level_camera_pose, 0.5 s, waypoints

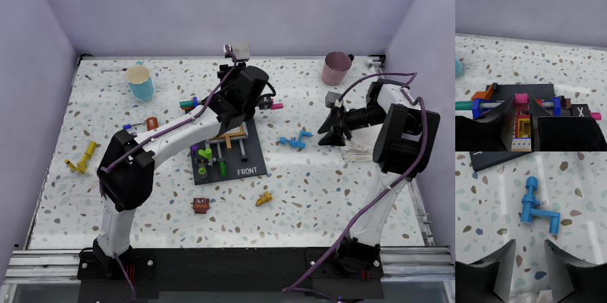R 286 887 541, -86 51 4, 11 10 99, 42. L 6 733 627, -17 30 94, 99 2 17, 16. Camera 949, 0 88 48, 100 0 0
R572722385414551504511510599042 L501683407483530594599502517016

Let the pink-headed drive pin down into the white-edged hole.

R570724384412547505511511599042 L502681407485529595599500516000
